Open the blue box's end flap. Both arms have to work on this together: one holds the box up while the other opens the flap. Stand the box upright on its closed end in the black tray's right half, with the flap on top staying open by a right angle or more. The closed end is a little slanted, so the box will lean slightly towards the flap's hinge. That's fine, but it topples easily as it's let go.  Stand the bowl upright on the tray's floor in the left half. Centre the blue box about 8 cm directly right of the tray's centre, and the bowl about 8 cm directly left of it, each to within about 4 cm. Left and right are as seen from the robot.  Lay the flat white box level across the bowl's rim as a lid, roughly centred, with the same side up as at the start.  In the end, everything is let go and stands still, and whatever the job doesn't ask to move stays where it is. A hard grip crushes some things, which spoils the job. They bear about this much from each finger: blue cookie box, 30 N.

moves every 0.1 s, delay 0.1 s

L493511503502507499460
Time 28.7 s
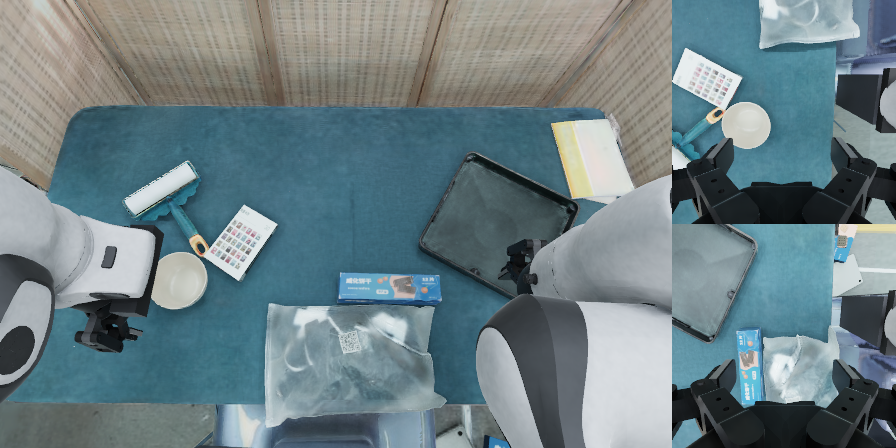C568 R561641275501600501497501400085e555557156 L437642279503600500497500400085e429557161

L486522507503514499460
L480533509504520498460
L476542510504522498475
L475546510504524499491
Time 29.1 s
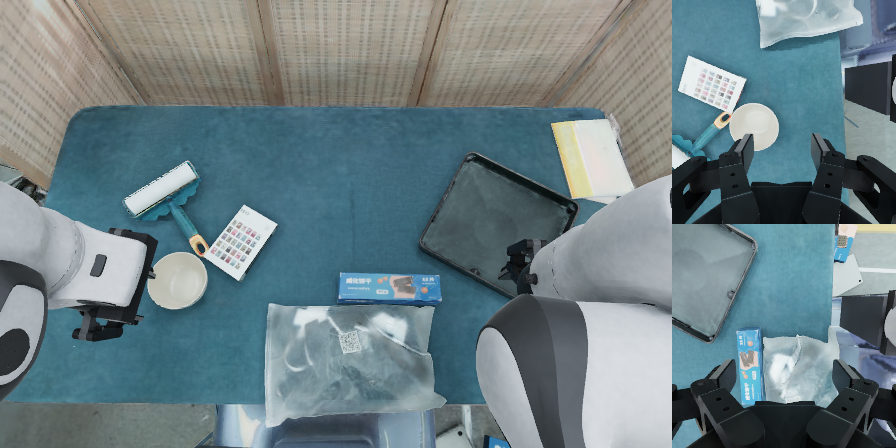C568 R561641275501600501497501400085e555557156 L433645281505600503484504401047e428557161

L476547511504524499500
L478546512504525500500
L478545512504525500500
L478545512504525500500
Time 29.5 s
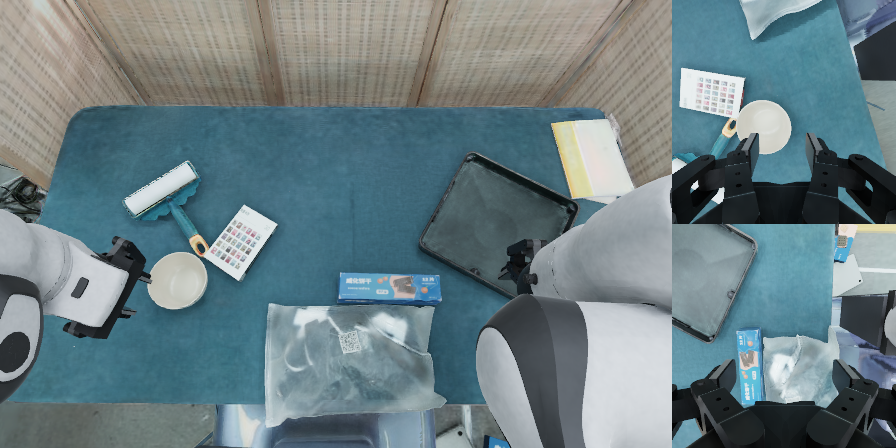C568 R561641275501600501497501400085e555557156 L426657284509599508462511408042e425555166

L477545512504524500500
L476545512504524500500
L476545511503525500500
L483535508502518501500
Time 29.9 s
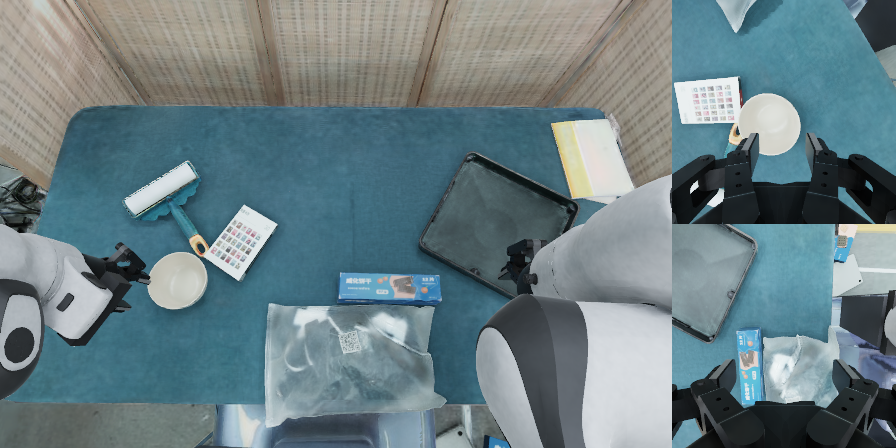C568 R561641275501600501497501400085e555557156 L420668287514598511441517421042e421553175

L485532508501516501500
L487529509502515501500
L487527509502515500500
L490522508501510500500
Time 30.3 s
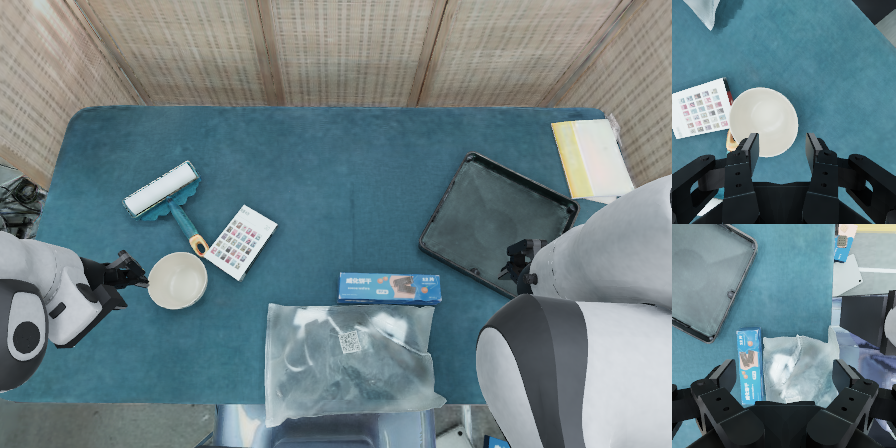C568 R561641275501600501497501400085e555557156 L415676289515598512428519433042e418551183

L491520508501509499500
L493518509501508499500
L493517508501507499500
L492516507500506500500
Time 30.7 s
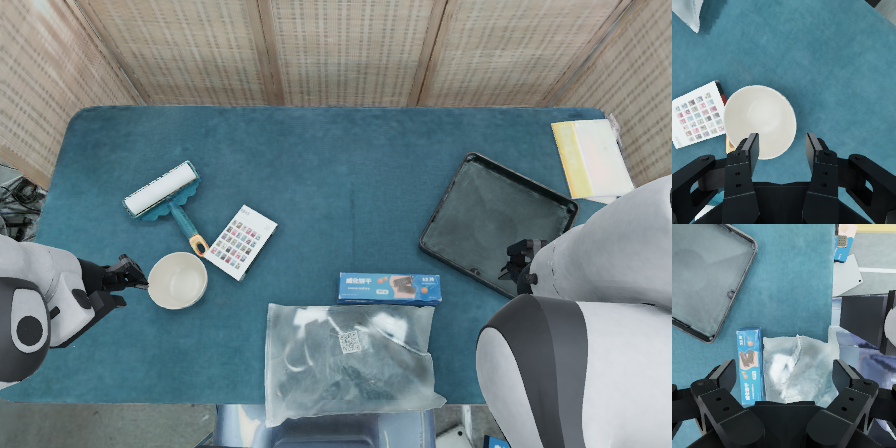C568 R561641275501600501497501400085e555557156 L413680290518598512422522441042e417551189

L492515507500506500500
L493515507500506500500
L493515507501505501500
L493515506500505501500
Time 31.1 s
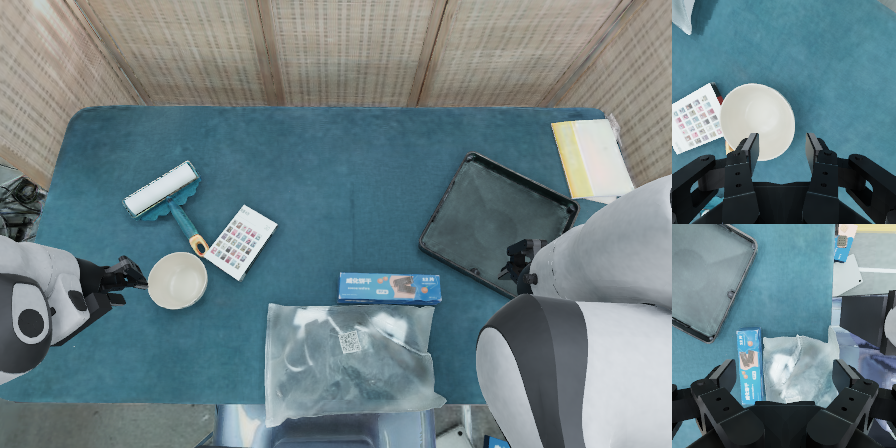C568 R561641275501600501497501400085e555557156 L411683291519597512419523446042e416550193

L494512505500503501500
L495510504
L496507504
L497506504
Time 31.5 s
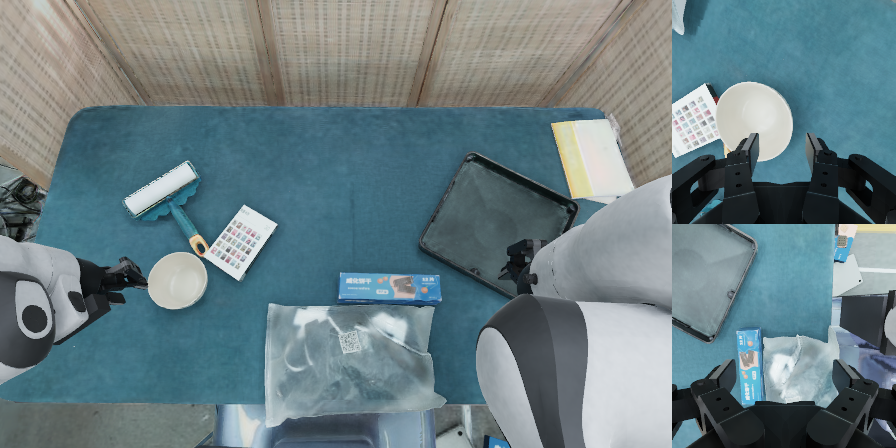C568 R561641275501600501497501400085e555557156 L410685291520597512417523449042e417550196

L498506503
L498506503
L498506502
L498505502
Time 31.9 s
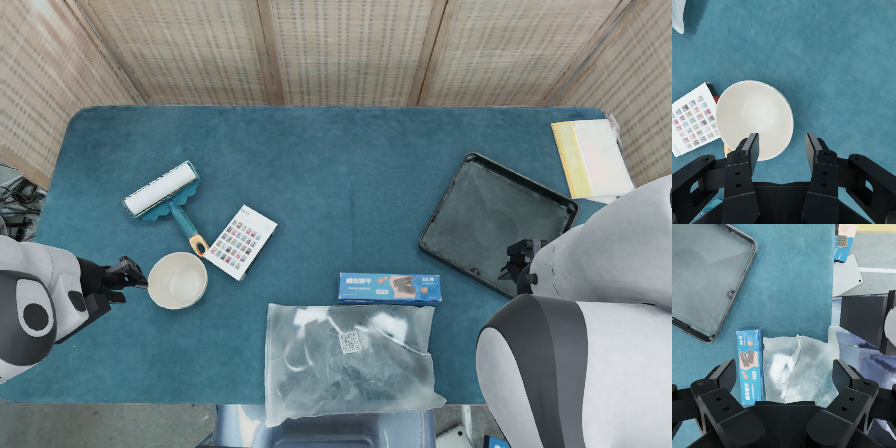C568 R561641275501600501497501400085e555557156 L410685292520597513417523449042e417550197

L498503501
hold
hold
hold
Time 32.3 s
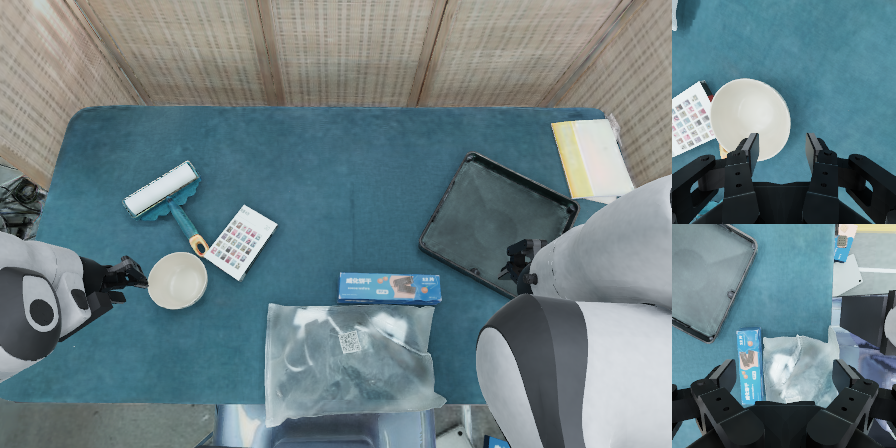C568 R561641275501600501497501400085e555557156 L409687292519598511417522449042e418550199

hold
hold
L501499499
L501499500
L501499500
L502499500
L502499500
L502499500
L502499500
L501499499
L501499499
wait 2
L502514501
L503526502
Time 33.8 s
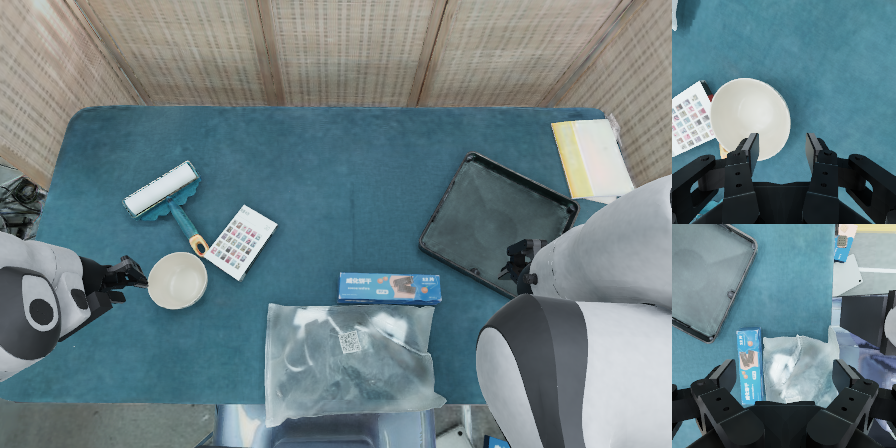C568 R561641275501600501497501400085e555557156 L409687292519597512417523449042e418550200

L501531501
L498538499497501504500
L495537500496501505500
L493534501496501506500
